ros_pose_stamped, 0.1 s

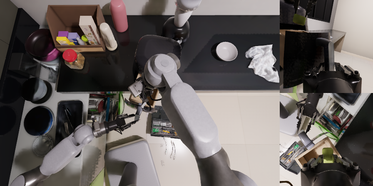R 548 -254 207, 8 20 -98, 92 36 14, 24. L 432 -211 91, 2 -98 -22, -98 -7 20, 28. Camera 398 -214 863, 21 -6 -98, -28 -96 0
right_pose: {position: {x: 0.5483, y: -0.2536, z: 0.2066}, orientation: {x: -0.557, y: -0.824, z: -0.103, w: 0.024}}
right_gripper: {position: 0.0238}
left_pose: {position: {x: 0.4316, y: -0.2115, z: 0.0910}, orientation: {x: 0.610, y: -0.486, z: 0.401, w: 0.480}}
left_gripper: {position: 0.0283}

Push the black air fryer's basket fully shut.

right_pose: {position: {x: 0.5540, y: -0.2406, z: 0.2333}, orientation: {x: -0.555, y: -0.820, z: -0.139, w: 0.031}}
right_gripper: {position: 0.0000}
left_pose: {position: {x: 0.4359, y: -0.2139, z: 0.0908}, orientation: {x: 0.610, y: -0.486, z: 0.401, w: 0.480}}
left_gripper: {position: 0.0176}
